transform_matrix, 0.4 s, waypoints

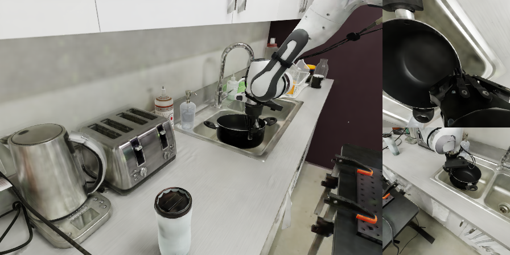R 533 -277 20, -2 3 -100, -68 74 4, 6. Camera 284 617 526, 48 -75 -46, -84 -54 2
matrix: -0.737 -0.675 -0.024 0.533 -0.676 0.737 0.029 -0.277 -0.002 0.037 -0.999 0.020; gripper: 0.006

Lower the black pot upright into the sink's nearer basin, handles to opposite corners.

matrix: -0.724 -0.689 -0.008 0.544 -0.689 0.724 0.004 -0.287 0.003 0.008 -1.000 -0.044; gripper: 0.000
